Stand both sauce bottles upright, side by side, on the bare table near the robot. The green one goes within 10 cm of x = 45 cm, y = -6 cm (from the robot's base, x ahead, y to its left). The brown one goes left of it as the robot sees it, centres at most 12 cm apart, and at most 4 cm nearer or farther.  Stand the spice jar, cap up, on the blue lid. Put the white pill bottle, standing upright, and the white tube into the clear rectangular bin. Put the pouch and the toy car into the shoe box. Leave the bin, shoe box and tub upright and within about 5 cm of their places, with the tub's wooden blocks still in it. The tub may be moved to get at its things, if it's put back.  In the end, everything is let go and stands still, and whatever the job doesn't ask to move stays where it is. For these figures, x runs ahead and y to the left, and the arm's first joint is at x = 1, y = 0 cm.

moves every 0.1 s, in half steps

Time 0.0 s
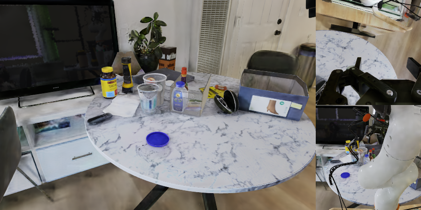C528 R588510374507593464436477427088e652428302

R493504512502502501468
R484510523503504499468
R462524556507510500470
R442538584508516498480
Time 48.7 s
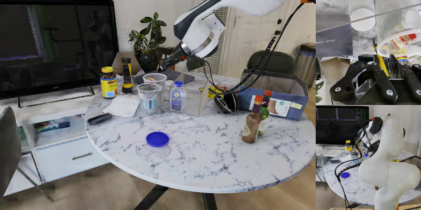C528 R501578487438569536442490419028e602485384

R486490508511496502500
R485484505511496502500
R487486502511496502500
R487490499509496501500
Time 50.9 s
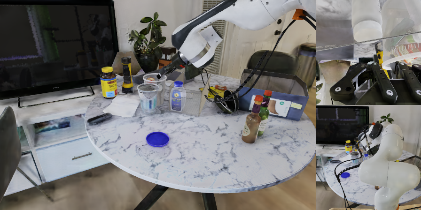C528 R500587490437567538443493418028e601495386

R493496503
R495498501502498501472
R497500501502500501472
R501502498500500500475
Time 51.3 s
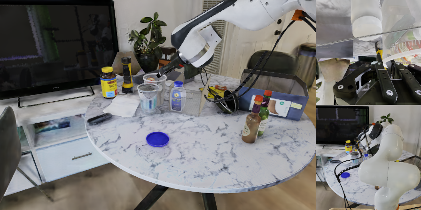C528 R499586490436567539443493418011e601496386

R503504499500500500484
R503502499500500500494
R503502499500500500494
R503502499500500500494
R503502499
R503502499
R503502499
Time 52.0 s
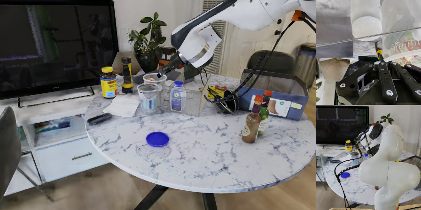C528 R499586490436566539443493418006e601496386

R503502499
hold
hold
hold
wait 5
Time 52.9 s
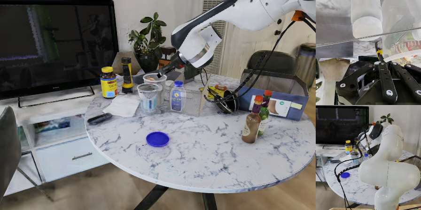C528 R499586490436566539443493418006e601496386

hold
hold
hold
hold
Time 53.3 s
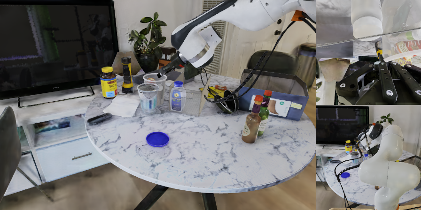C528 R499586490436566539443493418006e601496386

hold
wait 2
R501488498497500501494
R500472500
R500442500495500501494
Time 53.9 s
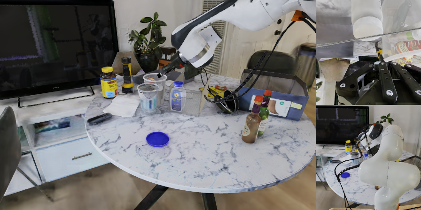C528 R499586490436566539443493418006e601495386

R498410499493500503494
R498360496493498503494
R498320487491498504494
R503296479489500503494
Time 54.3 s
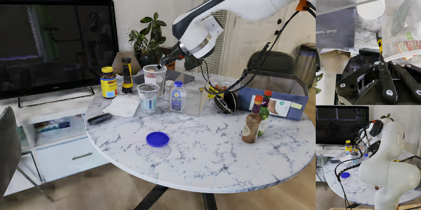C528 R499572492435565540444494418006e602488384

R510288471488500500494
R526316441485504491494
R541348417481508484494
R560402373476516469494
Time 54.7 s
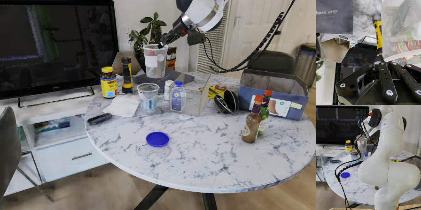C528 R500548488437568538444494417006e603469377

R575440340473520460494
R590464316472526453494
R601470309472530453494
R609470307472532453494
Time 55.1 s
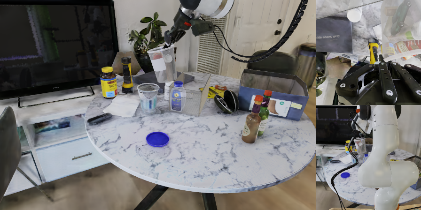C528 R508548466459585534438501422006e600452359

R614468307473532456494
R613478311473534456495
R611486315475536457495
R606506323482544464495
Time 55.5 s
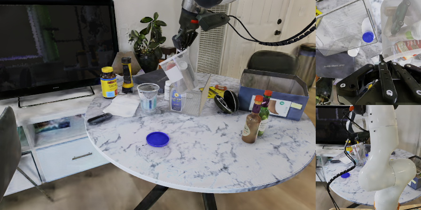C528 R521550440486595527431510428006e603440343

R601520332491554469495
R594540340496558472495
R591554345499562474495
R581554365503558476495
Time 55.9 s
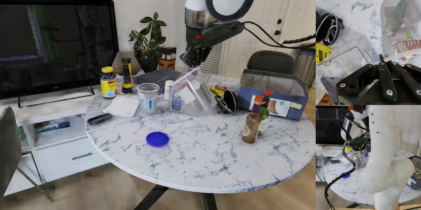C528 R532561416509596526420522445006e605436336

R576552382503556479495
R565546411497544477495
R556542434492534474495
R547554456482524468495
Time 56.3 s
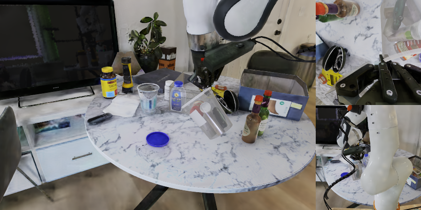C528 R542572402525594521416532457006e602437334

R539572465472520462494
R522572476469516463495
R504566489466512463494
R493558500466510463495
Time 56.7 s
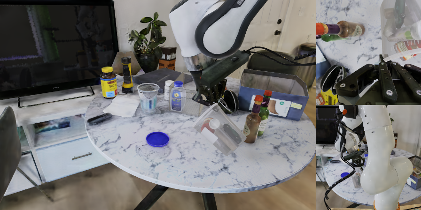C528 R549585396543590507421542455006e591445338

R484552507464508462494
R479542511465508465494
R474536512467508466494
R469524512469510470494
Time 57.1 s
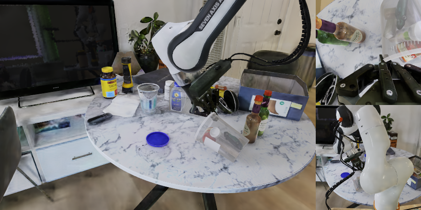C528 R550594397559581493429548448006e580459345

R467512513471510471494
R465500512473510475494
R464492513475508476494
R463484511476508478494
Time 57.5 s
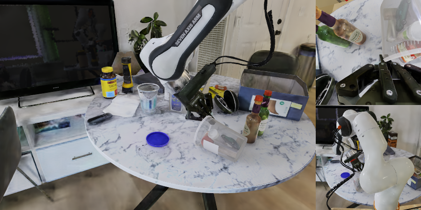C528 R548598399569570484436550442006e573473350

R463480511479508480494
R464476509481510481494
R464474509481510481494
R465474507481508484494
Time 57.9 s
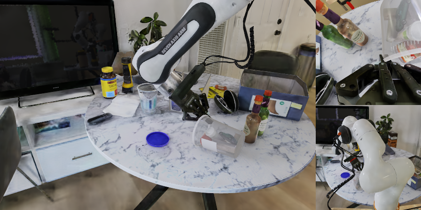C528 R547598400576562478440551438006e570485354

R465474507485508486494
R470476503489508491494
R472474500491508495494
R477472496494508499494
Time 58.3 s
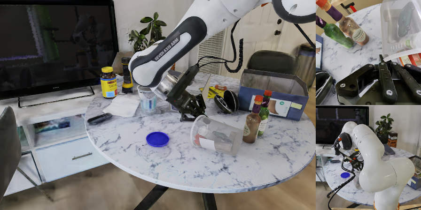C528 R545599402578557476443551436006e569495356

R478466494496508500494
R506464466497508501495
R512464461498508499495
R547466433498508499495
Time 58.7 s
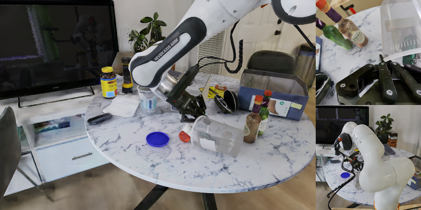C528 R546599400578556474442550435005e569494356

R541466440500506500495
R532464451502506501495
R517464464504506500495
R507466474506506501495
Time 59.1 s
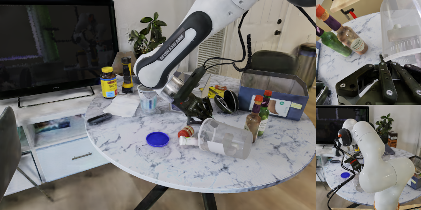C528 R551599396579555472443549434005e569488355

R501470479508506502495
R499472483508506502495
R531474453506506501495
R566478425504504500495
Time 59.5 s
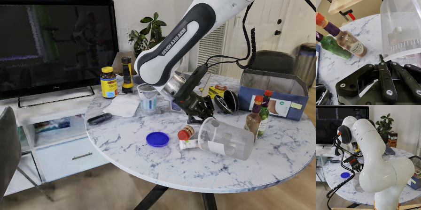C528 R552597392578557473441550436005e570483353

R565486434
R551488454
R530490478
R515494495
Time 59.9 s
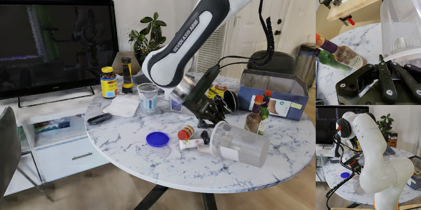C528 R558595385578557472441550437005e572474350

R508498502
R504500505
R501502505
R500502504
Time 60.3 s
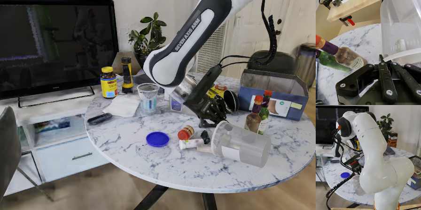C528 R559595385577557472441550437005e573472350

R500500504
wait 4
R503502495502500504495
R508502491506500506495
R518500483508500510495
